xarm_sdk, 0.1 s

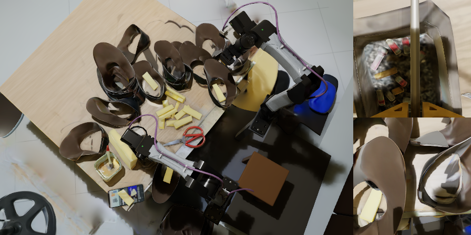R 286 -323 218, 30 -7 -95, -22 -98 0, 92. L 410 211 77, 20 -7 -98, -42 -91 -2, 6. Camera 199 292 1251, 13 -22 -97, -86 -51 0
right.set_servo_cartesian([286.1, -323.1, 217.8, -179.9, -18.0, -12.6])
right.set_gripper_position(842)
left.set_servo_cartesian([409.6, 211.1, 77.2, -179.0, -12.1, -25.2])
left.set_gripper_position(52)

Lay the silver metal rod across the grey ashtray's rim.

right.set_servo_cartesian([286.1, -323.1, 218.0, -179.9, -18.1, -12.6])
right.set_gripper_position(846)
left.set_servo_cartesian([410.3, 212.5, 63.3, -179.5, -11.8, -25.2])
left.set_gripper_position(0)
